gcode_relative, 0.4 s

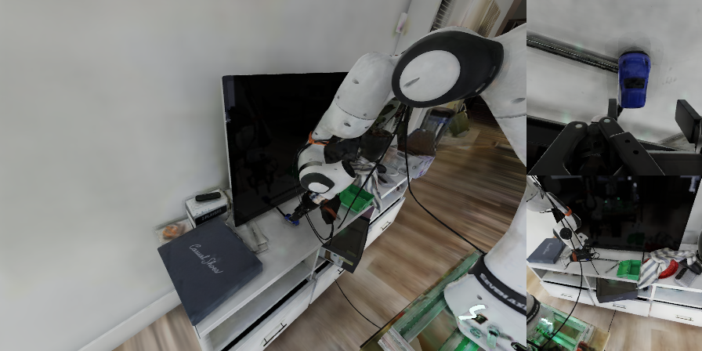R 545 137 64, 43 21 -88, -50 86 -4, 58. Camera 45 581 670, 74 -41 -53, -47 -88 3

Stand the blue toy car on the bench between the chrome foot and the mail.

G91 G1 X2.7 Y-5.3 Z-0.7 A-0.6 B0.0 C0.4 S57.6
